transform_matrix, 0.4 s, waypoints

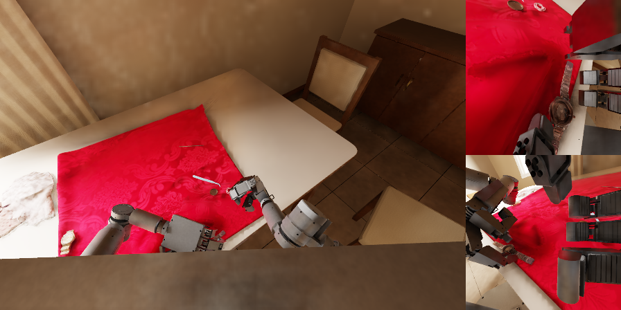R 384 9 116, -9 95 -31, -52 22 82, 7, tips -61 -82 122, -59 -93 116, -35 -108 115, -6 -90 64. L 245 114 25, 12 -4 -99, 6 -100 5, 56, tips -58 79 132, -67 141 126, -45 168 130, -11 105 32. Base. Camera 55 3 769, 62 -1 -78, -3 -100 -2
right matrix: -0.849 -0.521 -0.087 0.384 -0.234 0.223 0.946 0.009 -0.473 0.824 -0.311 0.116; gripper: 0.007; thumb: -0.061 -0.082 0.122; index: -0.059 -0.093 0.116; middle: -0.035 -0.108 0.115; ring: -0.006 -0.090 0.064
left matrix: 0.990 0.064 0.122 0.245 0.070 -0.997 -0.043 0.114 0.119 0.051 -0.992 0.025; gripper: 0.056; thumb: -0.058 0.079 0.132; index: -0.067 0.141 0.126; middle: -0.045 0.168 0.130; ring: -0.011 0.105 0.032
base: 0.000 0.000 0.000

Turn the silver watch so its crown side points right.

right matrix: -0.849 -0.520 -0.088 0.384 -0.235 0.224 0.946 0.009 -0.472 0.824 -0.312 0.116; gripper: 0.009; index: -0.059 -0.092 0.116; middle: -0.035 -0.107 0.115
left matrix: 0.990 0.064 0.123 0.245 0.070 -0.997 -0.044 0.114 0.120 0.052 -0.991 0.022; gripper: 0.057; thumb: -0.058 0.079 0.131
